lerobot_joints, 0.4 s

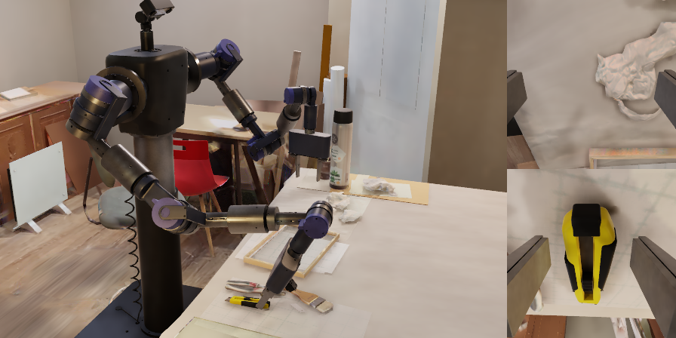R joints 150 -62 -108 -40 31 126 -1, 519 -443 28, -47 -6 -88, 11 -99 1, 46. L joints 44 91 -65 -94 -27 132 -134, 459 238 134, 0 -1 -100, 99 -16 0, 75. Camera 943 -1674 876, -32 88 -34, 94 34 0
{"right_j1.pos": 149.6, "right_j2.pos": -62.0, "right_j3.pos": -108.3, "right_j4.pos": -39.9, "right_j5.pos": 31.3, "right_j6.pos": 126.0, "right_j7.pos": -1.0, "right_grip.pos": 51, "left_j1.pos": 44.2, "left_j2.pos": 90.7, "left_j3.pos": -64.5, "left_j4.pos": -93.8, "left_j5.pos": -26.8, "left_j6.pos": 132.2, "left_j7.pos": -134.1, "left_grip.pos": 84}

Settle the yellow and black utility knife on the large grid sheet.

{"right_j1.pos": 143.1, "right_j2.pos": -57.2, "right_j3.pos": -102.0, "right_j4.pos": -61.8, "right_j5.pos": 35.6, "right_j6.pos": 133.5, "right_j7.pos": 5.1, "right_grip.pos": 51, "left_j1.pos": 44.2, "left_j2.pos": 90.7, "left_j3.pos": -64.5, "left_j4.pos": -93.8, "left_j5.pos": -26.8, "left_j6.pos": 132.2, "left_j7.pos": -134.1, "left_grip.pos": 83}
